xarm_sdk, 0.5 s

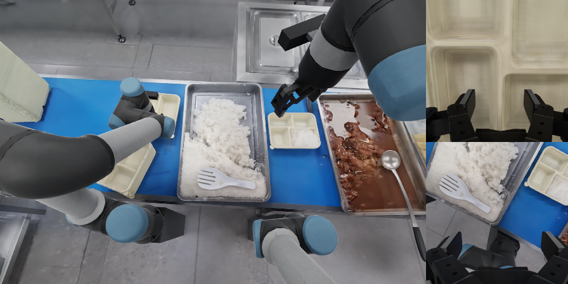R 273 -140 534, 0 0 -100, 50 -87 0, 85. L 450 346 38, 0 0 -100, -5 -100 0, 53. Camera 6 37 944, 37 1 -93, 6 -100 1
right.set_servo_cartesian([272.9, -140.1, 534.0, -179.7, 0.0, 30.1])
right.set_gripper_position(847)
left.set_servo_cartesian([449.6, 346.2, 37.8, 180.0, -0.2, -2.9])
left.set_gripper_position(529)

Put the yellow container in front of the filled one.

right.set_servo_cartesian([272.8, -140.1, 534.1, -179.7, 0.0, 30.0])
right.set_gripper_position(846)
left.set_servo_cartesian([448.8, 346.4, 61.6, 180.0, -0.2, -2.9])
left.set_gripper_position(526)
